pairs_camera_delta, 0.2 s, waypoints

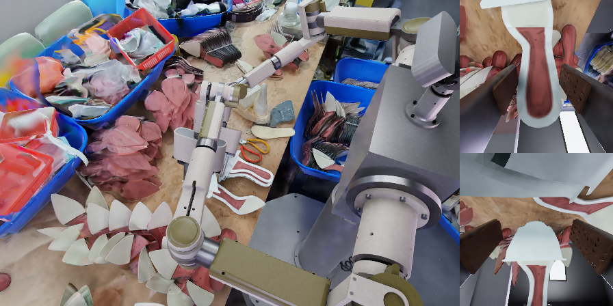R -70 62 1161, -24 96 17, 96 26 -12, 83. L -104 96 954, -13 85 51, 92 29 -24, 52. Camera 1073, 0 -58 -81

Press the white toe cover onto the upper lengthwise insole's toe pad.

R: position x=-1 y=+4 z=+1 rotation rx=+0.1 ry=+0.0 rz=+0.0 grip=+1 | L: position x=-1 y=+0 z=+0 rotation rx=-0.1 ry=-0.1 rz=+0.2 grip=-26
